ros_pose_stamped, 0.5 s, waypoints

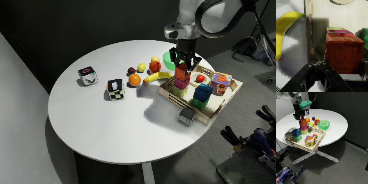R 548 163 152, 0 0 -100, -96 -27 0, 48. Camera 163 535 554, 65 -26 -71, -44 -90 -8
pose: {position: {x: 0.5484, y: 0.1626, z: 0.1519}, orientation: {x: 0.797, y: -0.604, z: 0.001, w: 0.001}}
gripper: {position: 0.0481}

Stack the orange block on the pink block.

pose: {position: {x: 0.5474, y: 0.1626, z: 0.1487}, orientation: {x: 0.797, y: -0.604, z: -0.002, w: 0.002}}
gripper: {position: 0.0712}
